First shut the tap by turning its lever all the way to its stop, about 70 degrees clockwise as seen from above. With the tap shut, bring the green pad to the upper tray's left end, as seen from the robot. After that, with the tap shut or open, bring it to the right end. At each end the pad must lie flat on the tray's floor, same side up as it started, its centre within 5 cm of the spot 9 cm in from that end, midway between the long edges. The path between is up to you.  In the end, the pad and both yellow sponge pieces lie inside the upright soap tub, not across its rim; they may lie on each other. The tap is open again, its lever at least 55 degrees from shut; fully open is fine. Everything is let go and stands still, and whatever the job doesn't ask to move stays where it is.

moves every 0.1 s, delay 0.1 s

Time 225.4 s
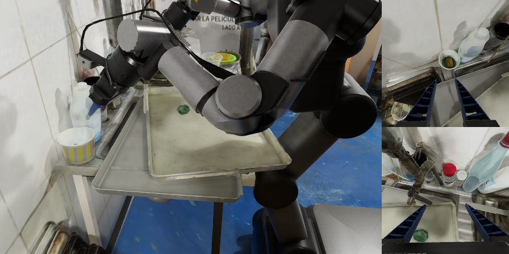C531 R453598543439579492486500599100e555554571 L432597433438574525538500593043e520565375

R485500504
R484497504
R483497503
R483497501
R483497500
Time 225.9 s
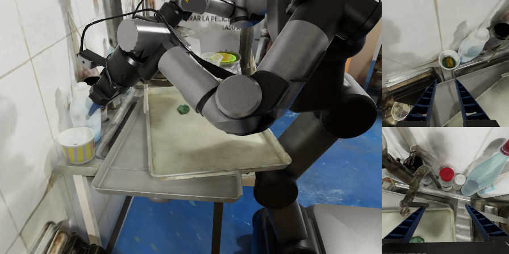C531 R446598545440579492486500599100e549553569 L432597433438574525538500593043e520565375

R483496497
R483496495
R485496493
R487497493
R488498493e490495496
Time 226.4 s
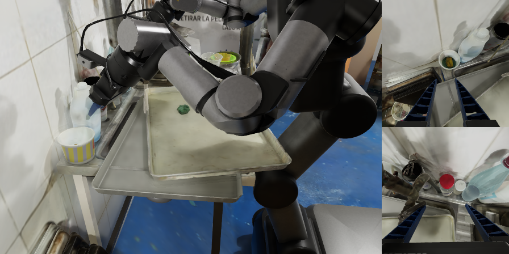C531 R439597543439579492487500599100e543552566 L432597433438574525538500593043e520565375

R489498493e491495497
R499490500
R508484506
R514479512
R518479515
